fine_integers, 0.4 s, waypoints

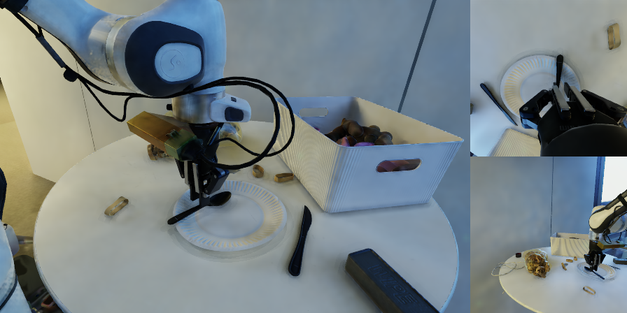R 321 -129 40, 1 1 -100, 35 94 2, 24. Camera -62 -355 346, 83 33 -44, 39 -92 4
32077,-12897,3982,5568,30826,223,2379

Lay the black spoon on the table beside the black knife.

31973,-13069,2462,5985,30845,-14,2326
